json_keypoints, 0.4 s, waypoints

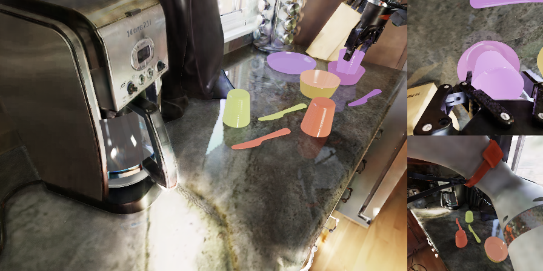R 466 -448 91, 14 -1 -99, 26 96 2, 76. Camera 256 542 424, 52 -60 -60, -75 -67 1
{"arm": {"points": [448.7, -446.3, 209.7, 453.3, -494.1, 89.8, 478.5, -402.0, 92.1]}}

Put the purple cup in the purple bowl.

{"arm": {"points": [449.2, -449.2, 191.3, 461.3, -480.7, 72.9, 475.5, -426.9, 73.0]}}
